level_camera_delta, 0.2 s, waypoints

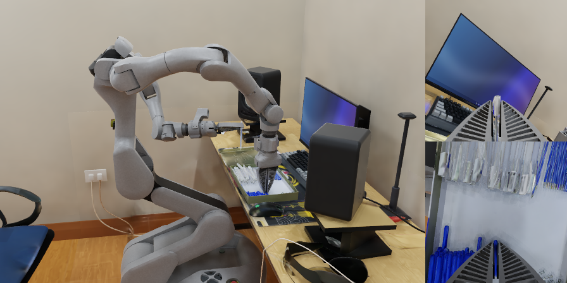R 214 804 1629, -1 100 3, 94 0 34, 4. L 127 626 1919, 98 -11 -14, -18 -57 -80, 11. Camera 819, 0 34 94, 100 0 0

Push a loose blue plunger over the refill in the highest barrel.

R497495500500500500496 L500500500500500500489
